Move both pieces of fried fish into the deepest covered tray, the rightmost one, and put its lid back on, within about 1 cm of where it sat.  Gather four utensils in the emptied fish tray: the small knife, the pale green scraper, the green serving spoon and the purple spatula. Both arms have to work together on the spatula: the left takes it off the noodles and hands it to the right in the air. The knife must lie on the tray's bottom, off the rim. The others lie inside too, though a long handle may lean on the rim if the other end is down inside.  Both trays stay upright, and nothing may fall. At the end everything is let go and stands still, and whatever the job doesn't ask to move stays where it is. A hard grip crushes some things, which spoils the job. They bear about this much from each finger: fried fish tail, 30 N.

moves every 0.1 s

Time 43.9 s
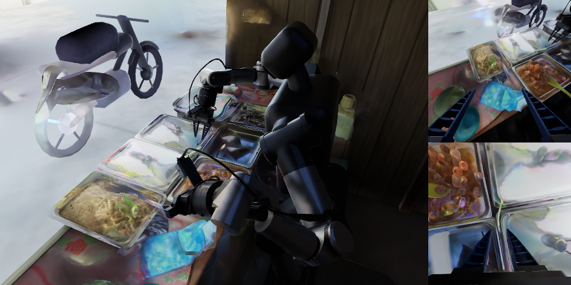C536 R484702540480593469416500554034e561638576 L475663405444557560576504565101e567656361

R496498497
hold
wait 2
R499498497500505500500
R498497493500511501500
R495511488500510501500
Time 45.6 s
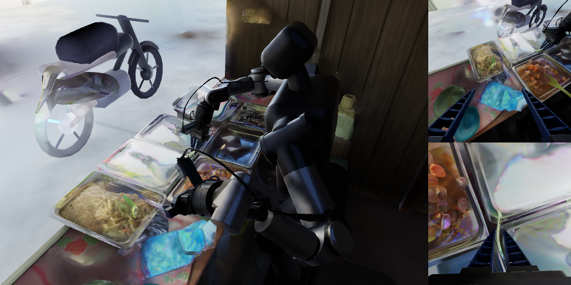C536 R478717531475593472426499567017e557644571 L475663405444557560576504565101e567656361

R500500500500500500484
R500491500500500500484
R500482500
R498476500
R498477501
R498486501
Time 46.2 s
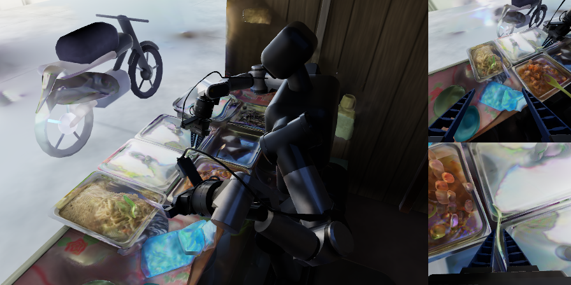C536 R478710531475593472425500567017e556641572 L475663405444557560576504565101e567656361

R498494501
R500498500
R500498500
R499498501
R499498501
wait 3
R511500505500498500490
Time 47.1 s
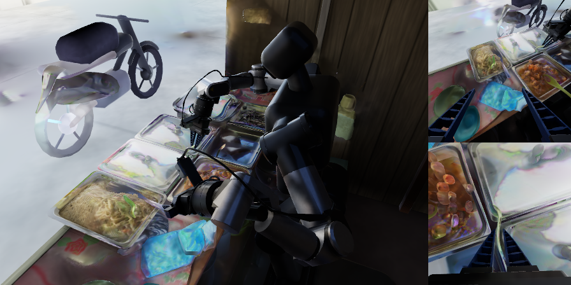C536 R478708532475593472425499566017e558640573 L475663405444557560576504565101e567656361

R522501510500497500490
R536504517500495499490
R545505519500493499490
R552506524500493500490
R556506525500492500490
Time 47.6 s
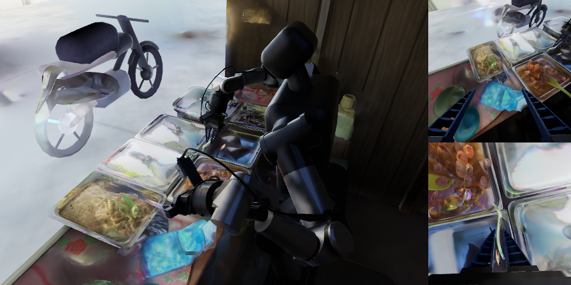C536 R499709541478593469417499556017e575638582 L475663405444557560576504565101e567656361

R557508526500493499490
R556510525500493499490
R540527518500495499490
R523543510
R512543502e506525495
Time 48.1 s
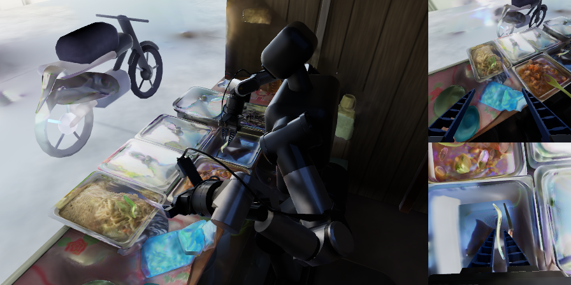C536 R518721551481593468413498548017e592636586 L475663405444557560576504565101e567656361

R506536498e501526494
R502525497
R502519498
R501510499500500499515
R502504498499499499515
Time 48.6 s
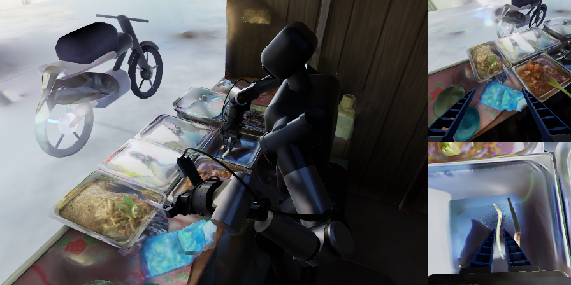C536 R519731550482593468412500548024e592643585 L475663405444557560576504565101e567656361

R500501499500499500512
hold
hold
R500501498
hold
